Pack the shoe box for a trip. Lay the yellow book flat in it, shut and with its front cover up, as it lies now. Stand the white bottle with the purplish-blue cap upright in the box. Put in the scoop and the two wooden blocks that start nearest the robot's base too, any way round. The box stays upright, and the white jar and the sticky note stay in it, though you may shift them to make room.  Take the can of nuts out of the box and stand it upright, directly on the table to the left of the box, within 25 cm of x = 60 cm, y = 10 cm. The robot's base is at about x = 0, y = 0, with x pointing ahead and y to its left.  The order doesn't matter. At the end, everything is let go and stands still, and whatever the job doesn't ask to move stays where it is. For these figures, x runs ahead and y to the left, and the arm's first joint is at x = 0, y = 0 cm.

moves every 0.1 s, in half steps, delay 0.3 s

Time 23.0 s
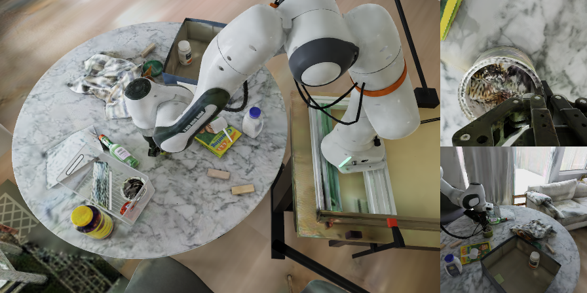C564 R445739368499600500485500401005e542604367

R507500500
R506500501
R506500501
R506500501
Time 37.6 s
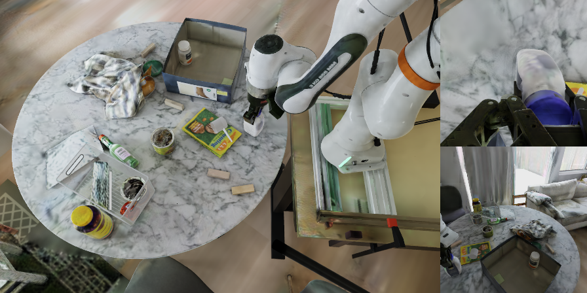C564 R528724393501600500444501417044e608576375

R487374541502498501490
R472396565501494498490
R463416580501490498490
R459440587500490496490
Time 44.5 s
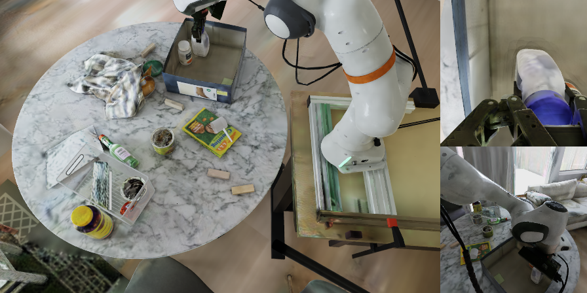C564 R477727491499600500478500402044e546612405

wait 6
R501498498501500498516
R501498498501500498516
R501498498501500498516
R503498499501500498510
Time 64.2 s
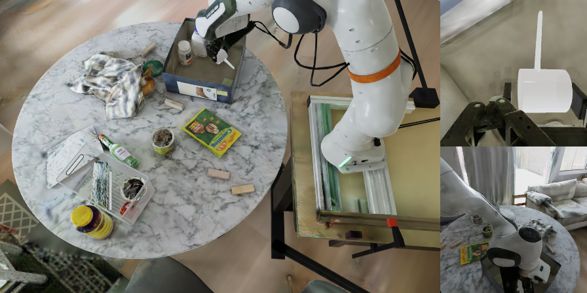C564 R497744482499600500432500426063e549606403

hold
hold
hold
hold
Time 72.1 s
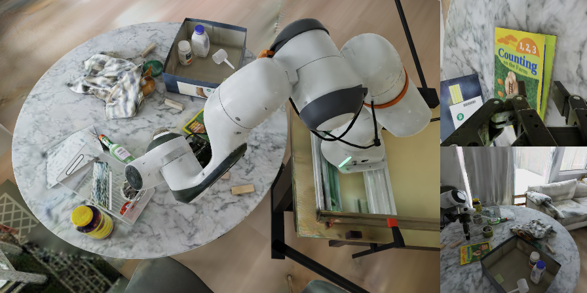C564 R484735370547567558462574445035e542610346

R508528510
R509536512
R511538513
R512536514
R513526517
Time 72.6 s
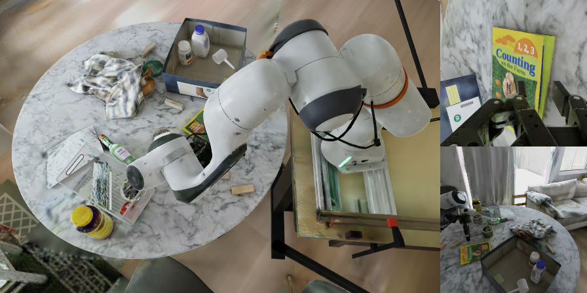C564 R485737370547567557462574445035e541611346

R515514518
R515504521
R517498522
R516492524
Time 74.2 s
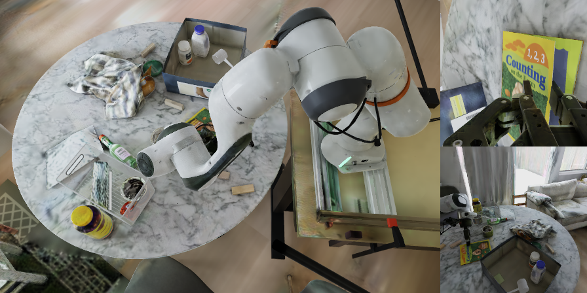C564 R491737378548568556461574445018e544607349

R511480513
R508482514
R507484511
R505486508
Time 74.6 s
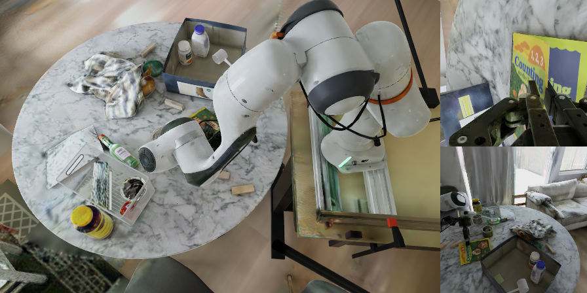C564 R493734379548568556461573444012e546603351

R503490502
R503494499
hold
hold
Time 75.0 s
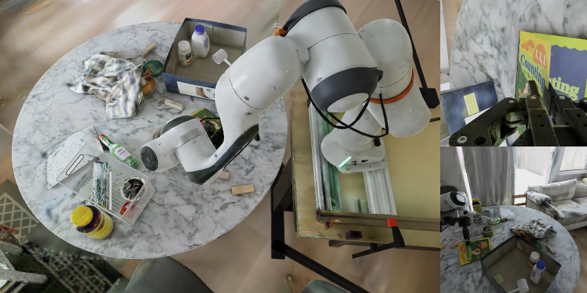C564 R494732381547567557462574445012e547602351

hold
R498502499502500501488
R497502501502502501488
R497502501502502501490
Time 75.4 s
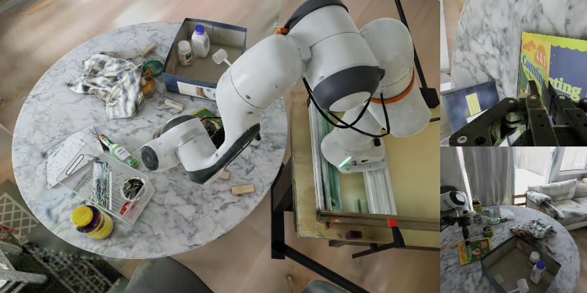C564 R494732381547567557462574445012e547602351

hold
hold
hold
hold
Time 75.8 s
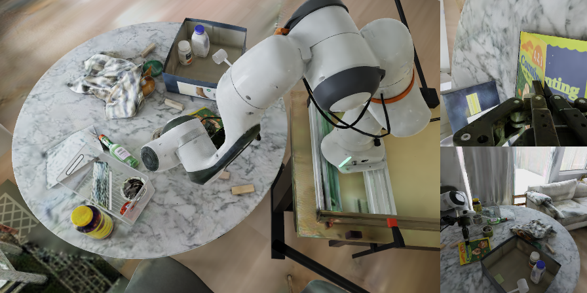C564 R494732381547567557462574445003e547602351

hold
hold
hold
hold
hold
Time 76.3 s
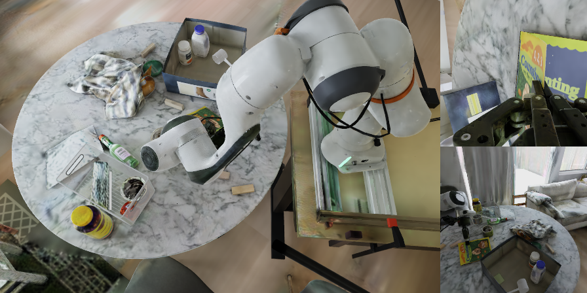C564 R494732381547567557461574445003e547602351

hold
hold
hold
R494470491
R489438487
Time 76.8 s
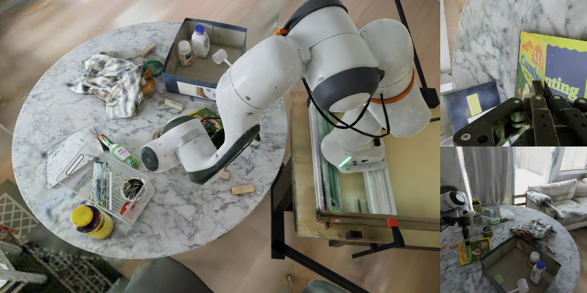C564 R494732381547567557461574446003e547602351

R484410476
R481392470495498501497
R478384463490498505497
R477384460484498507497
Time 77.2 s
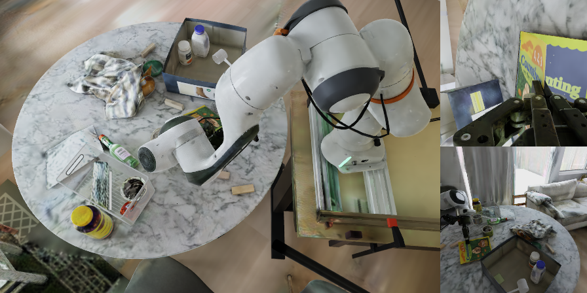C564 R493729380548566558461575447003e548601351

R481382463481498507497
R484382465481498507497
R497372477481498507497
R507364485480498506497
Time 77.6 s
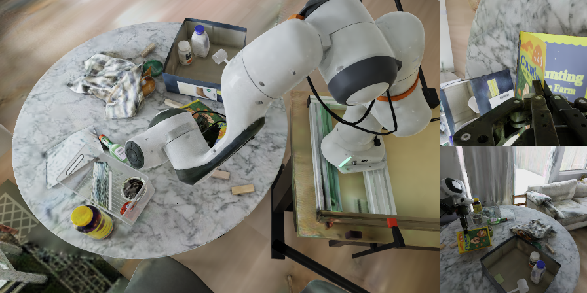C564 R488713376546568557458573446003e553596352

R518358497479496508497
R525354506479496508497
R528352512478496510497
R530354516478496510497
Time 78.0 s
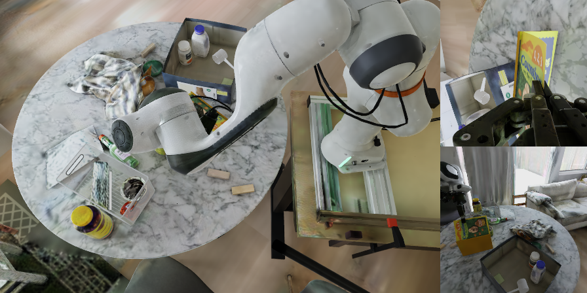C564 R485694373542573553455568442003e561590356

R530362532478496510497
R529370545478494510497
R522404567479484508497
R517436583482474506497
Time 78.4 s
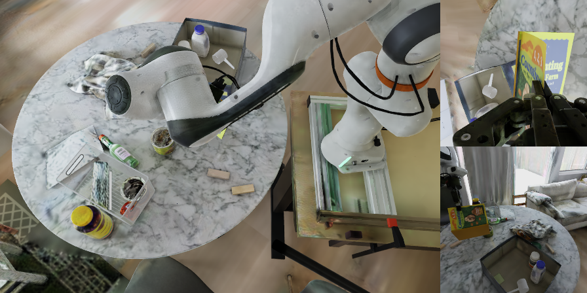C564 R487673374538580548451561437003e572582362

R514466574486472503497
R511490579491468504497
R506504583492466505497
R504508575492468505497
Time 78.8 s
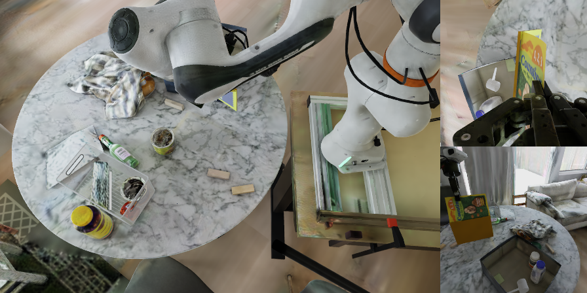C564 R489657383533585542452553430003e583578368

R505508580491468506497
R506506586491466506497
R505504576491470506497
R505504576491468506497
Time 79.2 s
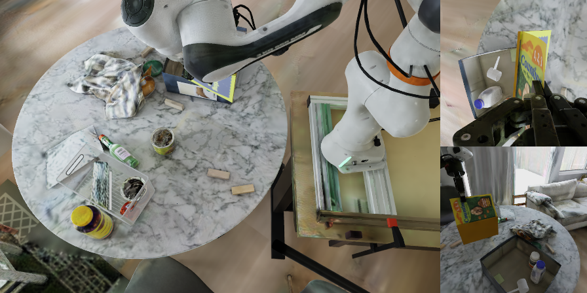C564 R489656395528586543460551423003e588577372

R505504573490468508497
R502504569493468508497
R503504549494474506497
R504502540496476507497
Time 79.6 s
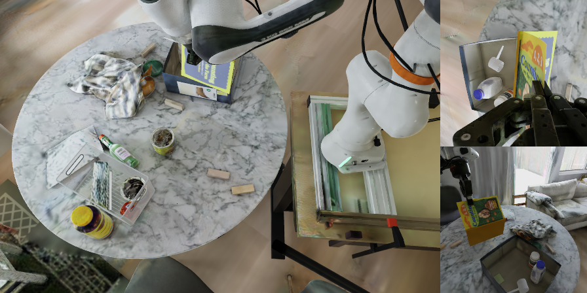C564 R489657407522588542469548418003e592577375

R501502533496478507497
R499502532496478507497
R500502531496480507497
R500502528496482507497
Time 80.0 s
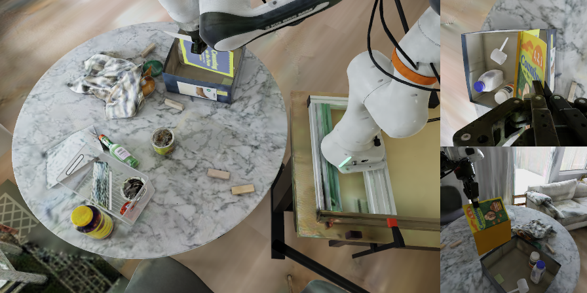C564 R489657415518589542475545414003e596576377

R499502525497484505497
R500500523499484506497
R498500522499484506497
R499500521499484506497
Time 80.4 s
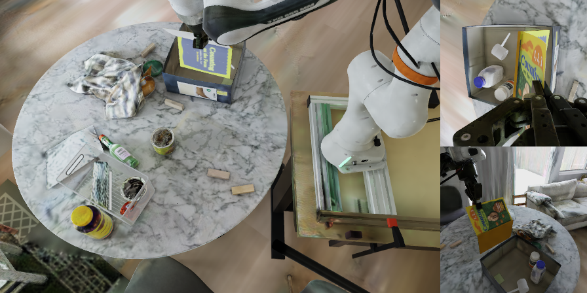C564 R489657420515590541479544413003e597576378

R499500513499484506497
R499500509499486506497
R500500504499488506497
R500500504499488506497
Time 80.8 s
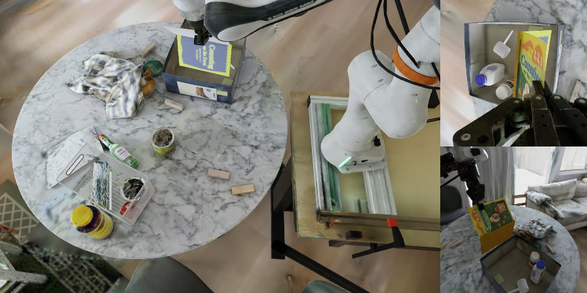C564 R489657423514590541481543412003e598576379

R498500503499488506497
R498500503499490506497
R502500501500492504497
R503498499499494502497
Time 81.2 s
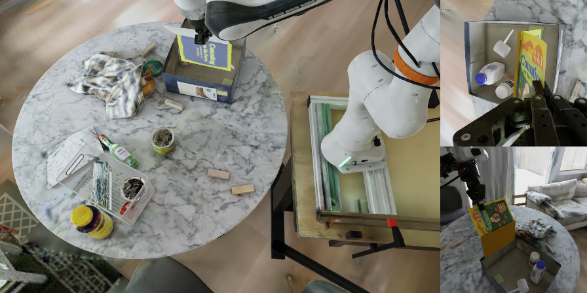C564 R489657423513590541482543412003e598576379

hold
hold
hold
hold
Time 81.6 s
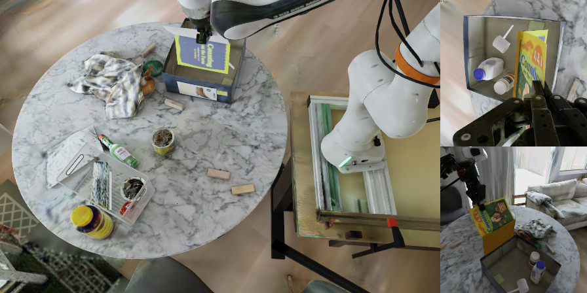C564 R489657424510591541485542411003e600576380

hold
hold
hold
hold
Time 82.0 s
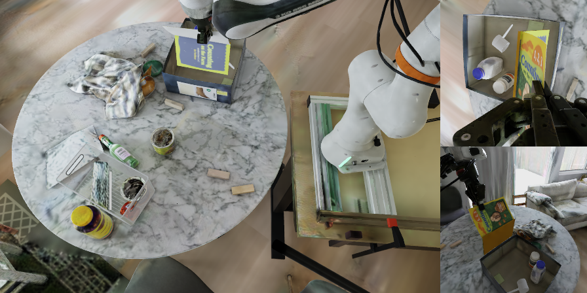C564 R490657423509591541486542410003e601576380

hold
hold
hold
hold
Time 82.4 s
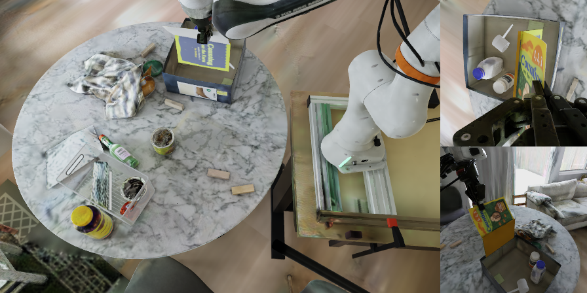C564 R490657423509591541485542410003e601576380

R497530501
R497558501
R499566502
R502582501
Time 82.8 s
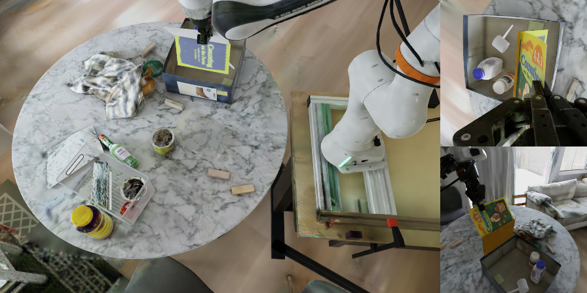C564 R490658423510591541486542410003e601576380

R502588501
R503576499
R504580500
R504586500501504503497
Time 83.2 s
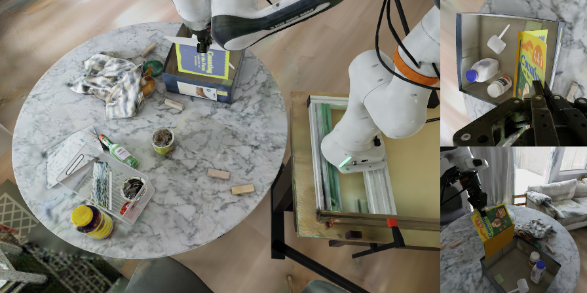C564 R489667423510591541487542410003e598576379

R503574502501504505497
R508578514501504503497
R511580525501504503497
R510558522501504503497
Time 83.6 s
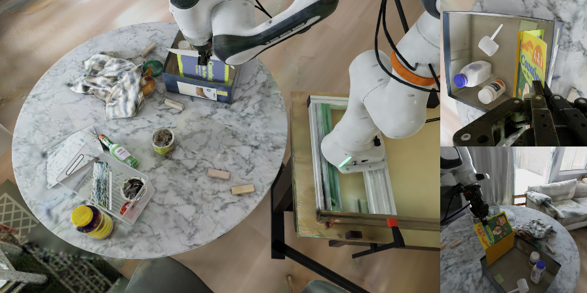C564 R489679423510591541487542410003e593577378

R513544541501506503497
R515532556500504504497
R517528571500504504497
R522530579
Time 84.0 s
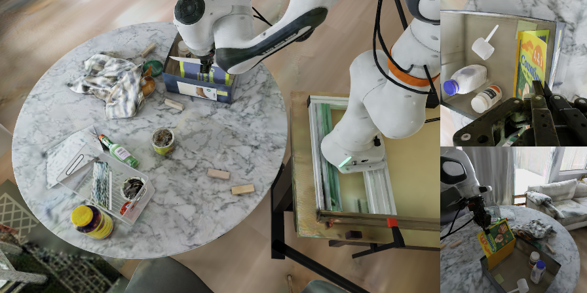C564 R490690426510591541488542410003e589577378

R524536580
R522540576
R519552565
R516566554
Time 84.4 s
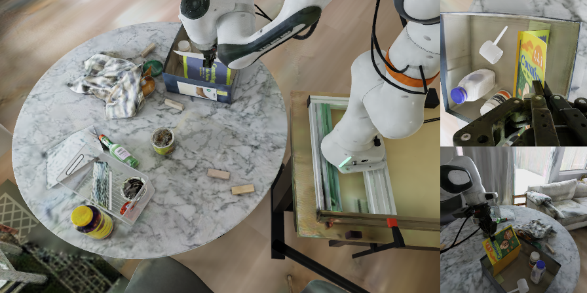C564 R492694437510591541485542411003e586578379

R511582532
R507590516
R503588502
R502578497
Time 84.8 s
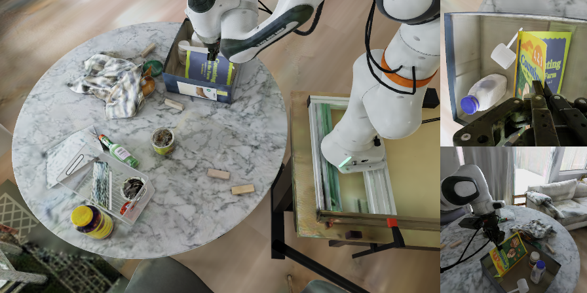C564 R495700448510590542485543411003e581579380

R500564496
R501542494498506503497
R501532494498506503497
R501528494498506503497
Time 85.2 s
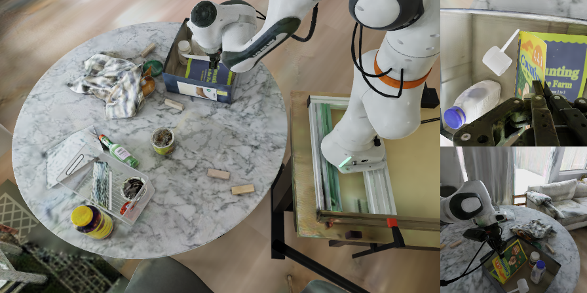C564 R495713450510590542488543411003e573582380

R501526494497506505497
R501526494497506505497
R502524492497506505497
R502524492498508503497
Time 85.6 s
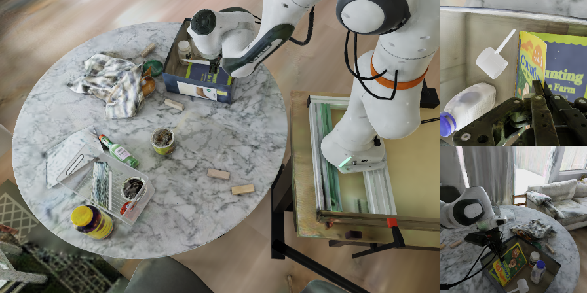C564 R495718450510590542489543411003e568584379

R503524490498508503497
R503520490498508503497
R501514491497506505497
R501508491497506505497
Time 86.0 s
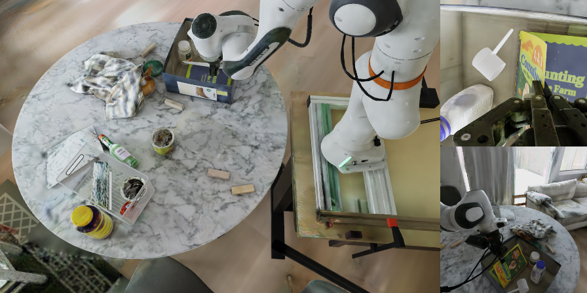C564 R495721450510590543488543411003e566586379

R501504491497506505497
R502502492497506505497
R502502492497506505497
R502502492498506503497
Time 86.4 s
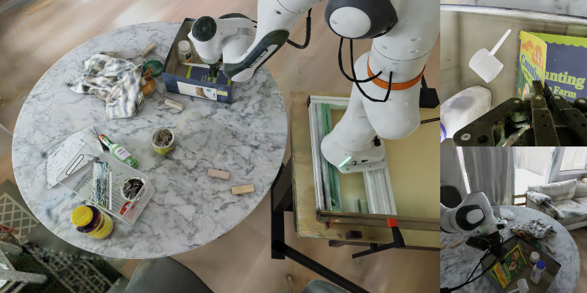C564 R495723450510590543488544411003e564586379

R504500493
R503498495
R502498497
R500498496
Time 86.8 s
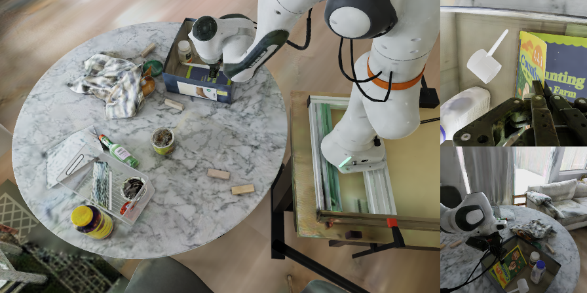C564 R495723450509590542486543411003e564586379

R500496496
R499496497
R501496498
R501496498
R501496498
hold
R501498498500500500516
R503500499500500500516
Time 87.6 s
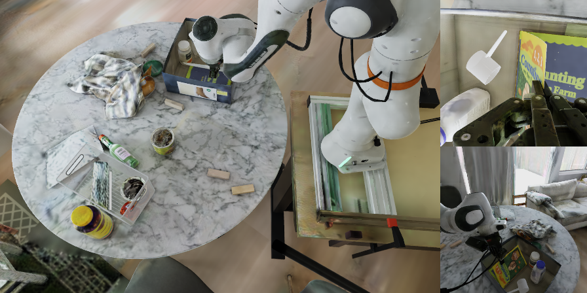C564 R495723449509591541485542411003e564586379

R502500501500500500515
R503502502501500498505
R503502502
hold
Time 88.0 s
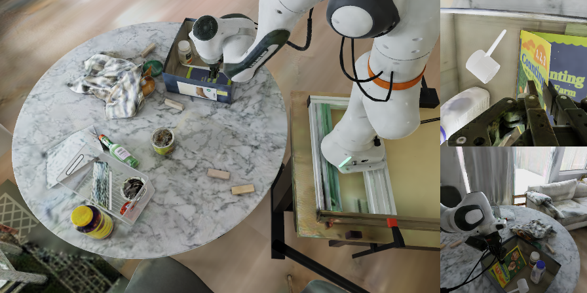C564 R495723449509591541485542411017e565586379

hold
hold
hold
hold
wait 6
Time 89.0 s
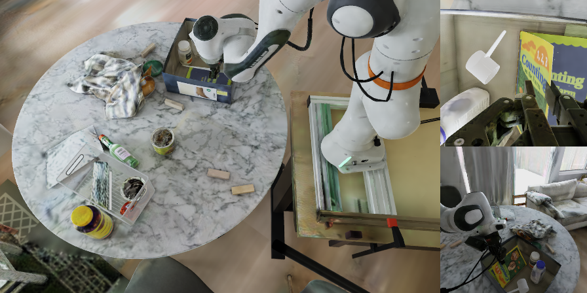C564 R495723449509591541485542411019e565586379

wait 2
R498456496
R497412489
R496402460496500502500
R497404435491500506500
R503422418487500506500
R511456401485500505507
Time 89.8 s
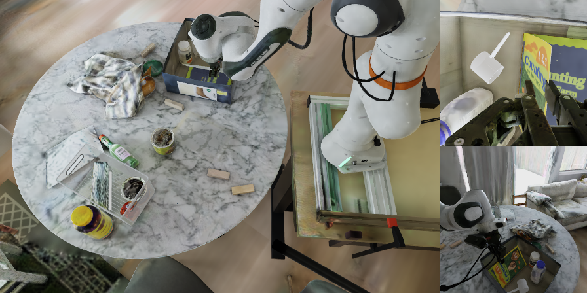C564 R495719449511590542485543411019e568585379

R513482391482502506507
R512498383481502505506
R512508383481502505500
R510510387481502505500
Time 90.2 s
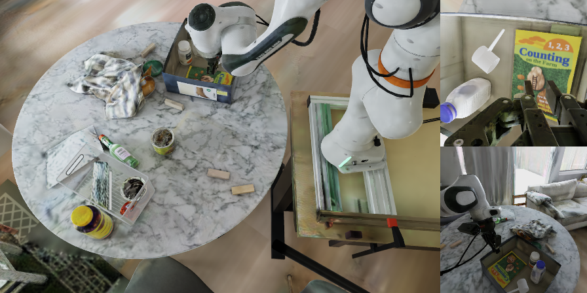C564 R494708439509591540485541410024e578580378

R510510387481504505500
R509504419485504505500
R509502419485502505507
R508504414485502505507
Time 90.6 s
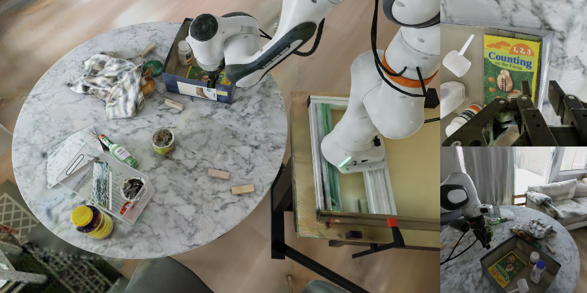C564 R495710424508594533484534407027e582579377

R507506399482502506505
R507504420485502505500
R506504417485502505500
R505506414484504507500
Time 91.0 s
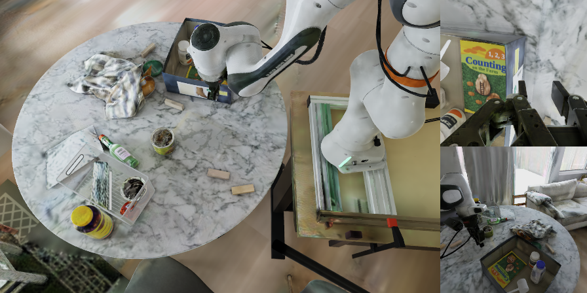C564 R495712412508596529483530406034e584578376

R504508402483504508500
R503508392483502508508
R502510389483502508508
R500510388482502510506
